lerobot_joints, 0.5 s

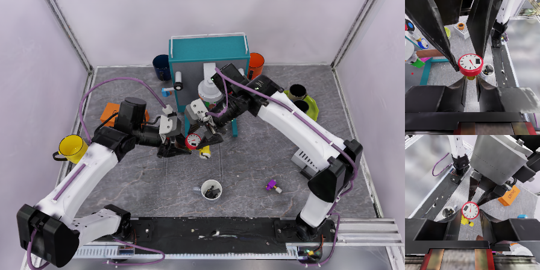R joints 43 100 105 -66 -55 -66, 200 51 285, -36 79 -49, 86 49 16, 45. L joints -23 64 54 -32 60 39, 199 74 238, 1 -94 -33, -100 0 -2, 20. Camera -162 11 952, 49 3 -87, 1 -100 -2
{"right_j1.pos": 42.7, "right_j2.pos": 100.3, "right_j3.pos": 105.4, "right_j4.pos": -65.8, "right_j5.pos": -54.8, "right_j6.pos": -66.1, "right_grip.pos": 54, "left_j1.pos": -22.8, "left_j2.pos": 64.3, "left_j3.pos": 54.4, "left_j4.pos": -31.8, "left_j5.pos": 59.6, "left_j6.pos": 39.4, "left_grip.pos": 23}

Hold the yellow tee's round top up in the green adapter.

{"right_j1.pos": 42.7, "right_j2.pos": 100.2, "right_j3.pos": 105.3, "right_j4.pos": -65.6, "right_j5.pos": -54.8, "right_j6.pos": -65.7, "right_grip.pos": 72, "left_j1.pos": -22.8, "left_j2.pos": 64.1, "left_j3.pos": 53.7, "left_j4.pos": -31.3, "left_j5.pos": 59.6, "left_j6.pos": 39.5, "left_grip.pos": 0}
